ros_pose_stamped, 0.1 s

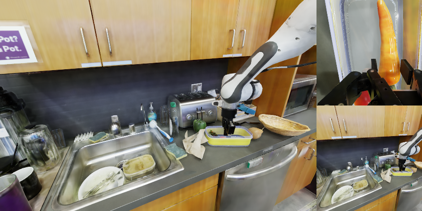R 446 44 48, -11 5 -99, -86 50 12, 41. Camera -17 600 485, 89 -30 -34, -34 -94 -6
pose: {position: {x: 0.4464, y: 0.0442, z: 0.0481}, orientation: {x: 0.499, y: -0.865, z: -0.049, w: 0.034}}
gripper: {position: 0.0413}

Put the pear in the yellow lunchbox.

pose: {position: {x: 0.4395, y: 0.0234, z: 0.1123}, orientation: {x: 0.522, y: -0.851, z: -0.042, w: 0.031}}
gripper: {position: 0.0815}
